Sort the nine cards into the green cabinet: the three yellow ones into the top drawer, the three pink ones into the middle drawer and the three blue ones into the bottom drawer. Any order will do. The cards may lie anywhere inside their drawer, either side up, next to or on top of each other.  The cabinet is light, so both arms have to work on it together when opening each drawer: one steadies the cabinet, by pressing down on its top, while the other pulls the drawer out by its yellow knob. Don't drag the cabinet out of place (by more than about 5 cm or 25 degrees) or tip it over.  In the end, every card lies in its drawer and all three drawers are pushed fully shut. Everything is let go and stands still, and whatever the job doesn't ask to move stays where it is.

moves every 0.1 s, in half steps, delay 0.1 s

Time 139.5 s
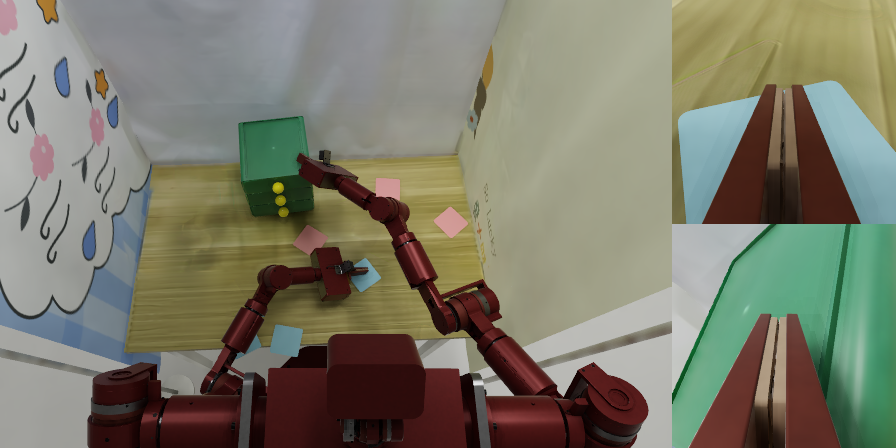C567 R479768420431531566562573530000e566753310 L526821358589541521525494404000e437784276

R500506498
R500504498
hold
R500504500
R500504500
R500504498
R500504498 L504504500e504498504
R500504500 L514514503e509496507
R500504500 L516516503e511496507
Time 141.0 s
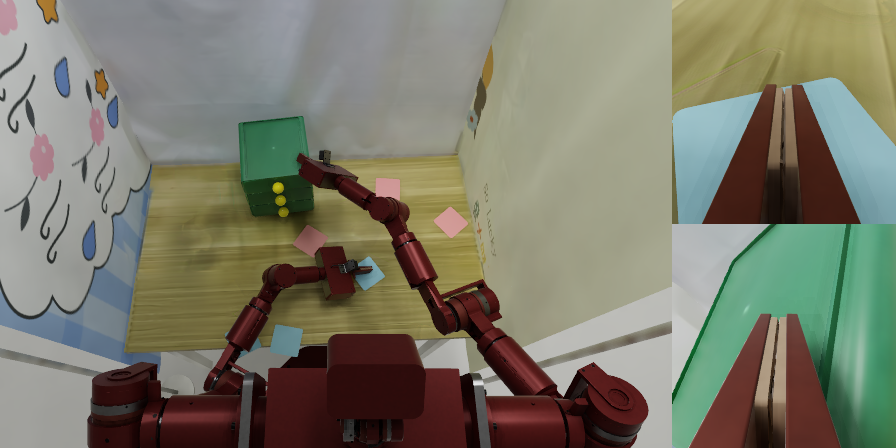C567 R479768420431531566562573530000e566753310 L529822359589540521526494404000e439783276

R500504498
R500504498
R500504500
R500504500 L495500488502504500500e498502494
R500504498 L483502459504512500500e494508473
R500504498 L466502423504520502500e490514453
R500504498 L450502396506526502500e485518435
R500504498 L435504382510528503500e482516422
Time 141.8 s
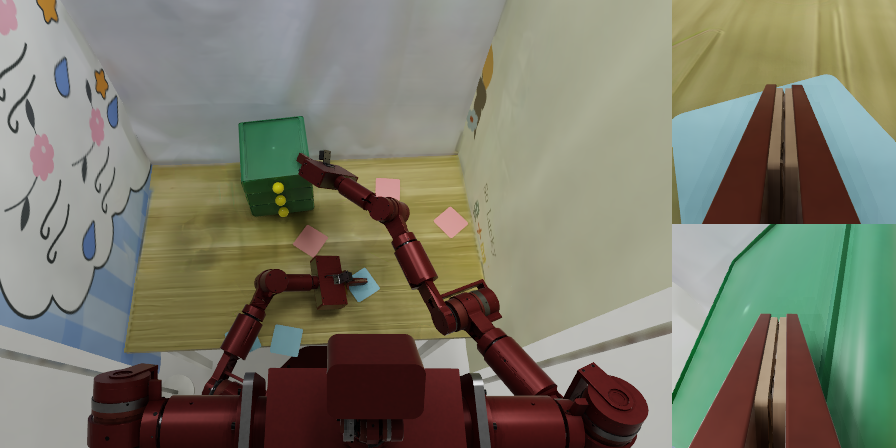C567 R479768420431531566562573530000e566753310 L522822344591540510511499401000e437785268

R500506498 L428504378510528503500e482512420
R500504500 L427502386510526503500e484508426
L439502407508520503500e487504441
R502504498 L463502443504512502500e493502463
R500504498 L486500479e499500488
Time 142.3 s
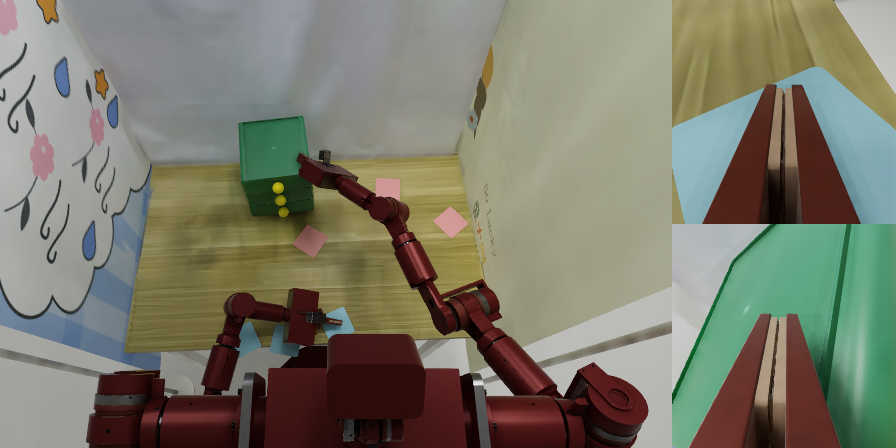C567 R479768419431531566562573530000e566753310 L506822318591542494490507401000e433788252

R500504500 L496502496
R500504500
R500504498
R500504498
R500504498
R500504498
R500506500
hold
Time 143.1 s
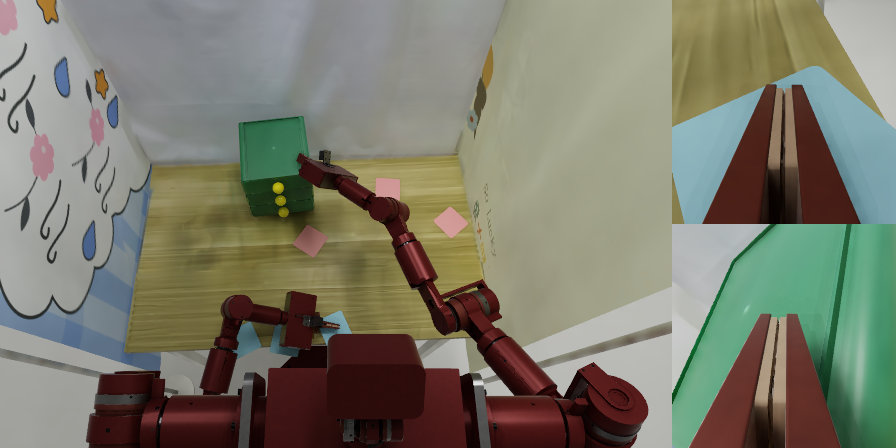C567 R479768420431531566562573530000e566753310 L506822318590542494490507401000e433788250

hold
R500504498
L491500489
R500504498 L484500481
R500504498 L482502478e457504484
R500504498 L482502480e447504486
